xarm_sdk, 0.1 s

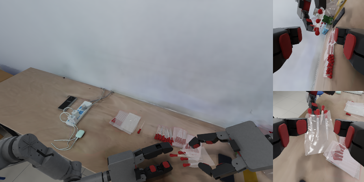R 391 -283 150, -1 83 -56, 100 2 1, 53. L 405 -153 136, 28 -96 -2, -30 -7 -95, 106. Base. Camera 133 0 805, 75 0 -66, 0 -100 -1
right.set_servo_cartesian([391.1, -283.3, 149.7, 179.4, -55.9, 91.7])
right.set_gripper_position(428)
left.set_servo_cartesian([404.8, -153.2, 136.2, -91.3, -17.6, -163.3])
left.set_gripper_position(850)
base.move(0.0, 0.0, 0.0)

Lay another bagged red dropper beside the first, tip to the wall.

right.set_gripper_position(345)
left.set_servo_cartesian([404.7, -164.5, 140.5, -91.3, -17.7, -163.3])
left.set_gripper_position(847)
base.move(-0.2, 0.0, 0.0)
